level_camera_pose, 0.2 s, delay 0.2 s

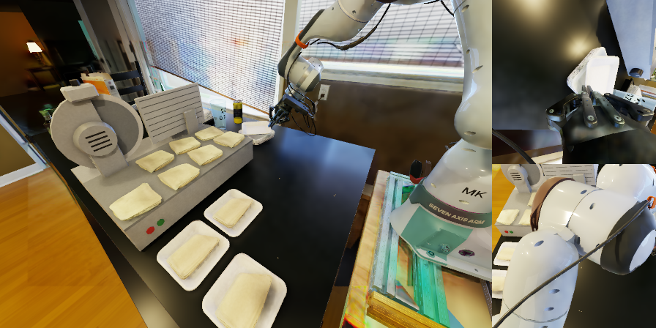R 115 399 876, -56 83 -2, -83 -56 -2, 7. Camera 473, -2 59 80, 100 4 0
R529600469444583498417444498007

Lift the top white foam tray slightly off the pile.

R531600467445583500417445500006
